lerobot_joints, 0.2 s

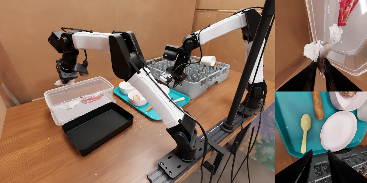R joints 42 107 80 -51 9 -55, 316 0 99, 27 5 -96, 95 12 28, 35. L joints 24 137 136 -53 0 109, 550 500 175, 52 24 -82, -85 1 -53, 19. Camera -173 564 475, 72 -49 -50, -57 -82 -1
{"right_j1.pos": 42.1, "right_j2.pos": 107.5, "right_j3.pos": 80.1, "right_j4.pos": -50.5, "right_j5.pos": 8.7, "right_j6.pos": -54.9, "right_grip.pos": 38, "left_j1.pos": 24.3, "left_j2.pos": 137.4, "left_j3.pos": 136.1, "left_j4.pos": -53.4, "left_j5.pos": 0.0, "left_j6.pos": 109.5, "left_grip.pos": 20}

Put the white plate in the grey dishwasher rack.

{"right_j1.pos": 42.7, "right_j2.pos": 108.1, "right_j3.pos": 79.6, "right_j4.pos": -50.1, "right_j5.pos": 9.2, "right_j6.pos": -55.2, "right_grip.pos": 37, "left_j1.pos": 24.3, "left_j2.pos": 137.1, "left_j3.pos": 135.7, "left_j4.pos": -53.2, "left_j5.pos": -0.2, "left_j6.pos": 109.4, "left_grip.pos": 0}
